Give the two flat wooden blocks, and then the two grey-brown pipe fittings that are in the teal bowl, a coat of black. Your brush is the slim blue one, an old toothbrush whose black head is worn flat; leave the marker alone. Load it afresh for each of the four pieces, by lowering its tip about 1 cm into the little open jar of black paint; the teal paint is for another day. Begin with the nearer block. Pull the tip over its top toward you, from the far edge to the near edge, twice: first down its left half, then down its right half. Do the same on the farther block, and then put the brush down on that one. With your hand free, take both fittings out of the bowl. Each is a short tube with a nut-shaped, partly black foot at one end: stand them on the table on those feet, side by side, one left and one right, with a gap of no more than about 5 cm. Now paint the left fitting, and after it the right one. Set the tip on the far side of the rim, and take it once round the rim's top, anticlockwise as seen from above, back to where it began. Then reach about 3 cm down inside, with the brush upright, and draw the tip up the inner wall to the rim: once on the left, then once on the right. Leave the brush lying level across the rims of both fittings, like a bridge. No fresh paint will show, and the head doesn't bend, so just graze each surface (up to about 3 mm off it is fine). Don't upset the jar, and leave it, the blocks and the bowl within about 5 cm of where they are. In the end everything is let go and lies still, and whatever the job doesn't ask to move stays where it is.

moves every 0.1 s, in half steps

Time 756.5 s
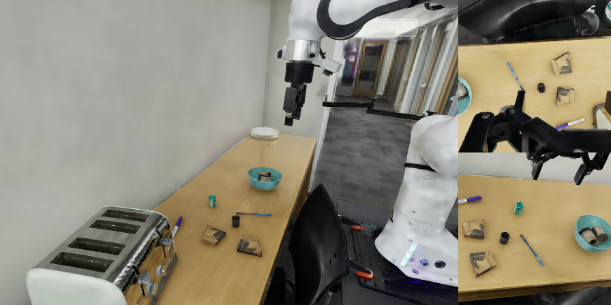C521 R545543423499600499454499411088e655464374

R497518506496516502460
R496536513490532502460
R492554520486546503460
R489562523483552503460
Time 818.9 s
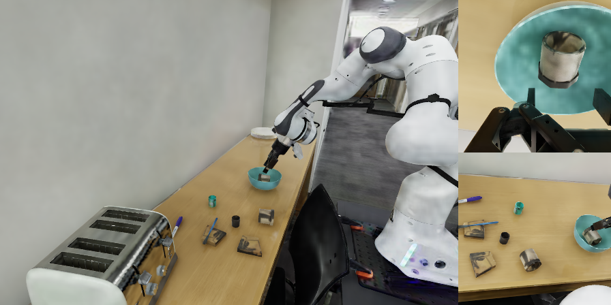C521 R543626522456589512482504402068e623492451

R504500498
R504498498
R503498497
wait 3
R496526507
R490554516500504500500
R488564522
R488564519500506503500
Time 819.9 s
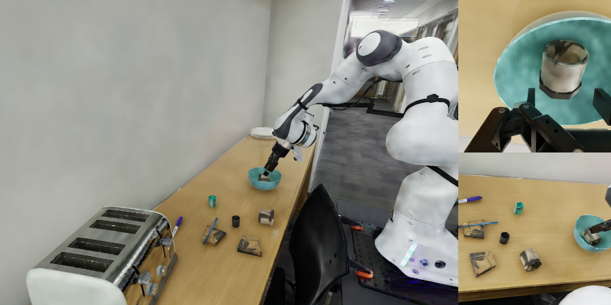C521 R544631522458590513481505402068e621494453

R492558514499506504500
R493554513499504504500
R493554513
R492552514
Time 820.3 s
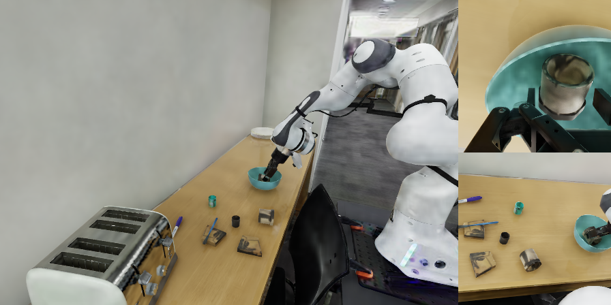C521 R544639522457590513479504402068e621500456

R492548514
R494532506
R497514497
R496504499501500501460
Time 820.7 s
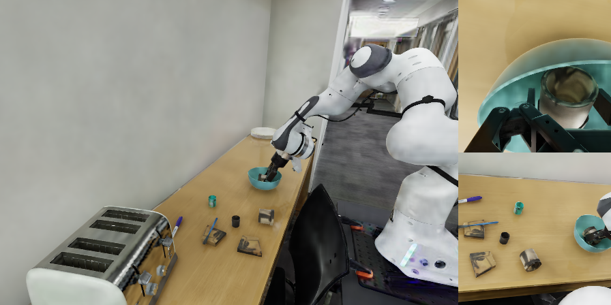C521 R544643522457589513479504402066e621503458

R497500500501498501460
R497500500501498501460
R497500500501498501460
R496500499501498501460
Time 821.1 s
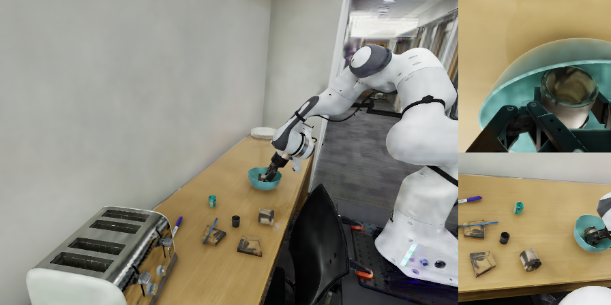C521 R544643522457589513478504402055e621503458

R496500499501498501460
hold
hold
hold
hold
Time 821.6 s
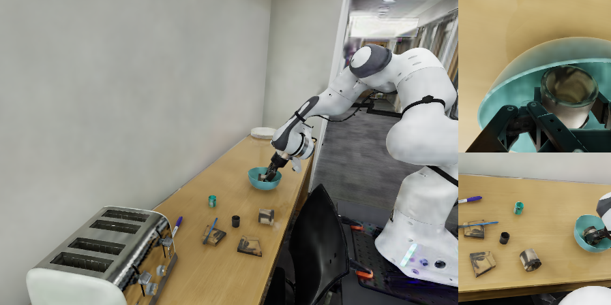C521 R544643522457589513479505402055e621503458

R501464490
R505426480
R507408487
R513398495498500496490
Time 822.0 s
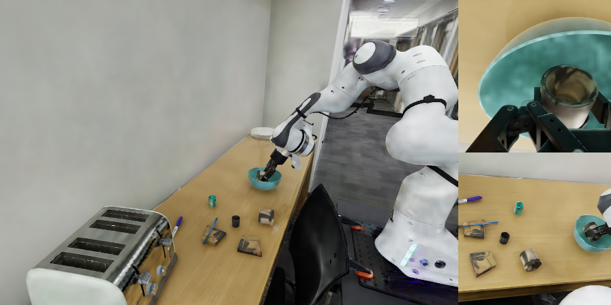C521 R542636522455588515480506402055e621499456

R518404498500496480490
R518412495499492463490
R515424481500488450490
R511428471503488445490
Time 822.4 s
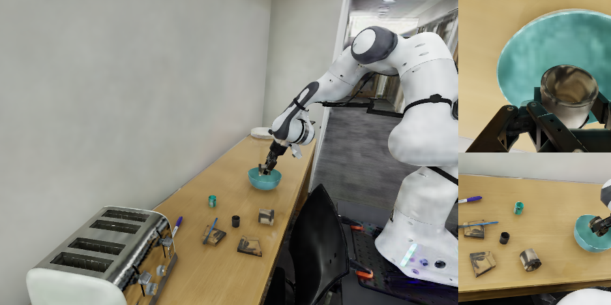C521 R543627522468594514489511401055e613489447

R507438457504488443490
R511452447506490445490
R521466440506490445490
R528474436506492445490
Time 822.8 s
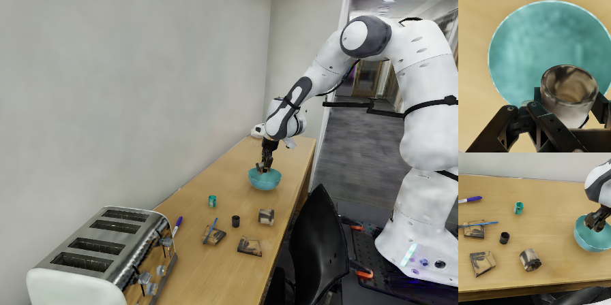C521 R541622514492598517503517402055e598482434

R529476434506492445490
R528474436506492445490
R525472436509492445490
R524470437509492445490
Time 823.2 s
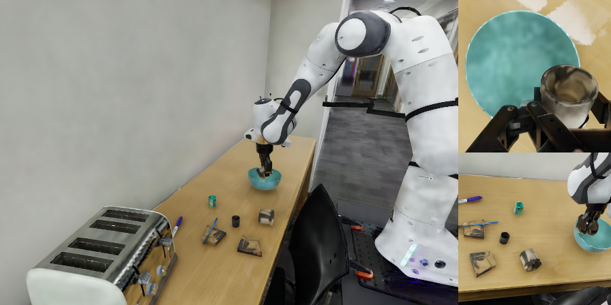C521 R543622503516597520518517403055e589480425

R521468440511492445490
R517466444511492445490
R514468453514492444490
R509472459514490444490
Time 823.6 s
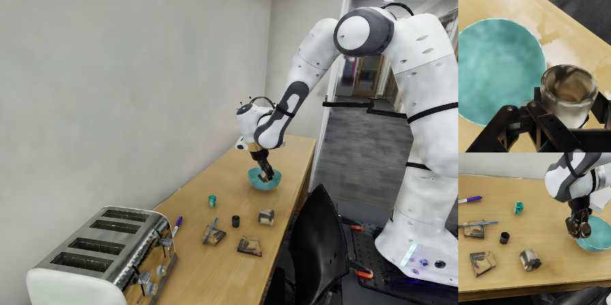C521 R544620492538589526531514406055e583480418

R505486472516490446490
R501500482517490444490
R498518496517490444490
R494530506518488443490
